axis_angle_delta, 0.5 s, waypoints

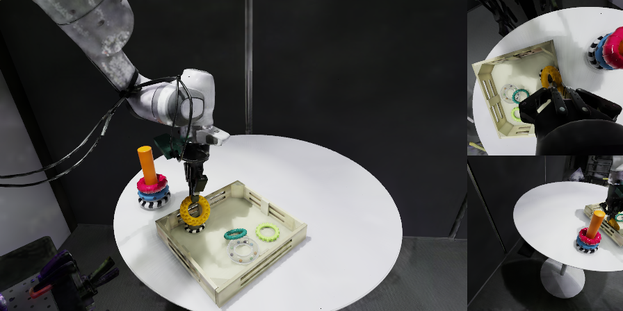R 537 36 84, -20 -6 -98, 29 95 -12, 16. Camera 191 -506 568, 60 64 -49, 72 -69 -2

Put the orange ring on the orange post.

position: -3.0 10.3 13.6; rotation: -0.91 -0.08 0.40 30.2; gripper: 0.0
